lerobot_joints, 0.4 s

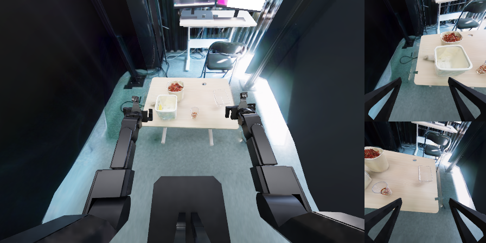R joints -6 10 0 -86 -1 1 35, 611 -274 269, 85 -8 -53, 1 -99 16, 99. L joints 5 -9 1 87 0 -1 -33, 603 271 264, 85 8 -52, 1 -99 -14, 99. Torso joints 20. Base. Camera 219 27 775, 51 1 -86, 0 -100 -2
{"right_j1.pos": -6.2, "right_j2.pos": 9.6, "right_j3.pos": 0.4, "right_j4.pos": -86.4, "right_j5.pos": -0.5, "right_j6.pos": 1.0, "right_j7.pos": 34.8, "right_grip.pos": 99, "left_j1.pos": 4.8, "left_j2.pos": -8.5, "left_j3.pos": 0.5, "left_j4.pos": 86.9, "left_j5.pos": 0.5, "left_j6.pos": -0.8, "left_j7.pos": -33.4, "left_grip.pos": 99, "t1.pos": 20.0, "forward.pos": 0.0, "left.pos": 0.0, "turn_left.pos": 0.0}

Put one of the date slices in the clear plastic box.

{"right_j1.pos": -6.2, "right_j2.pos": 9.6, "right_j3.pos": 0.4, "right_j4.pos": -86.4, "right_j5.pos": -0.5, "right_j6.pos": 1.0, "right_j7.pos": 34.8, "right_grip.pos": 99, "left_j1.pos": 4.8, "left_j2.pos": -8.5, "left_j3.pos": 0.5, "left_j4.pos": 86.9, "left_j5.pos": 0.5, "left_j6.pos": -0.8, "left_j7.pos": -33.4, "left_grip.pos": 99, "t1.pos": 20.0, "forward.pos": 19.0, "left.pos": 1.7, "turn_left.pos": 0.6}
